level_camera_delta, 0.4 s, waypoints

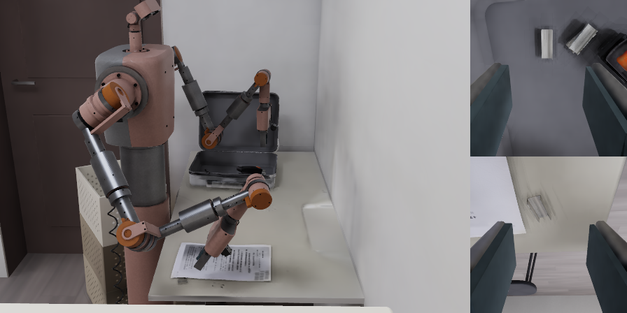R -97 799 1329, -53 85 6, -10 1 -100, 33. L 123 736 2192, 0 100 0, -18 0 -98, 33. Camera 879, 0 34 94, 100 0 0

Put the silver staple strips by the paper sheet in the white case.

R453547510503471469499 L500501502500500500501
